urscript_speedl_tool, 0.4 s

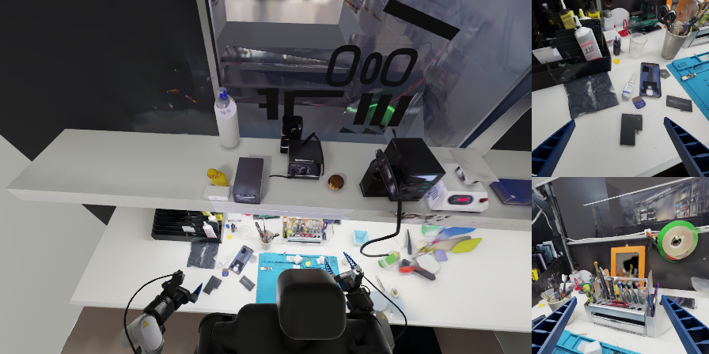R 334 1047 374, -33 2 94, 94 13 32, 101. L -331 1074 278, 31 59 75, 93 -2 -37, 101. Camera 1303, 0 77 64, 100 -1 0

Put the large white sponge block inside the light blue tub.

speedl(in_tool([-0.164, -0.133, 0.202, 0.29, -0.28, 0.12]), a=5) # right
rq_move(0) # right
speedl(in_tool([0.000, 0.000, 0.000, 0.00, 0.00, 0.00]), a=5) # left
rq_move(0) # left
